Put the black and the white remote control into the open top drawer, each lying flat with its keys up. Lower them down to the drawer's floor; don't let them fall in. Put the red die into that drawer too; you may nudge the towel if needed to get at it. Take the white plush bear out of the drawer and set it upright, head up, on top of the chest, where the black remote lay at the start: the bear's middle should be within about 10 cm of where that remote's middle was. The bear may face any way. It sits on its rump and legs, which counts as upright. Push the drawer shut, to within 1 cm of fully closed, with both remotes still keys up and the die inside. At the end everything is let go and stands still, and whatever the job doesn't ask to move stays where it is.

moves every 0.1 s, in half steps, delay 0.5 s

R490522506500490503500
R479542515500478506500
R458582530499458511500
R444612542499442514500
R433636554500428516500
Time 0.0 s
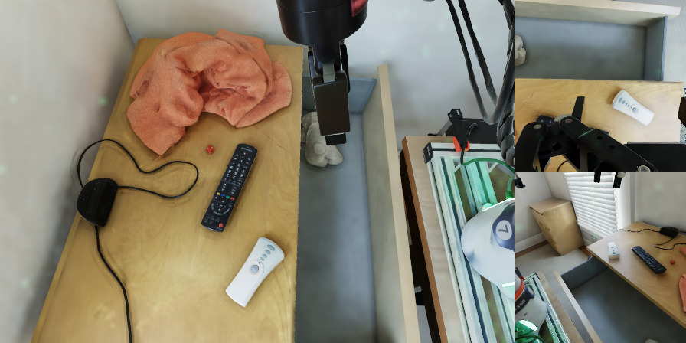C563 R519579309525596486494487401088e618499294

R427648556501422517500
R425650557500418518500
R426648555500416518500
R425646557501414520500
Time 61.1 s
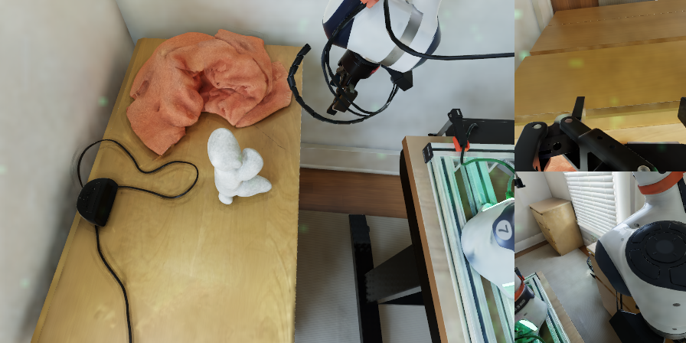C563 R542661382473596502481496402088e587509319

hold
hold
hold
hold
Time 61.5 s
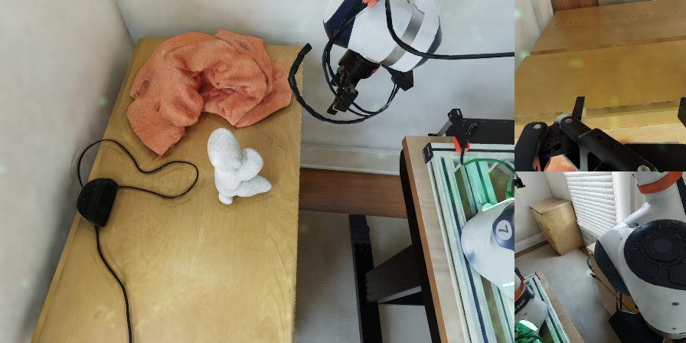C563 R542661382473596502481496402088e587509319

hold
hold
hold
hold
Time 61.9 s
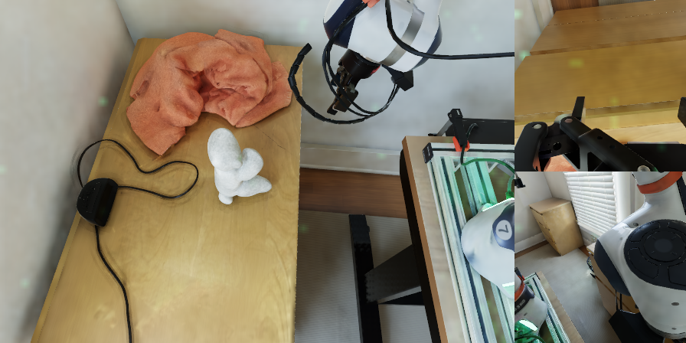C563 R542661382473596502481496402088e587509319

hold
hold
hold
hold
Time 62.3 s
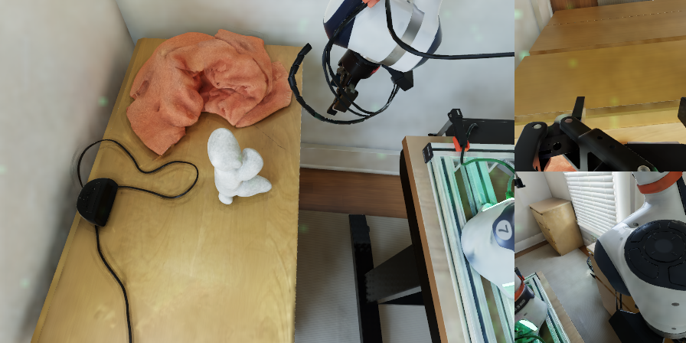C563 R542661382473596502481496402088e587509319

done
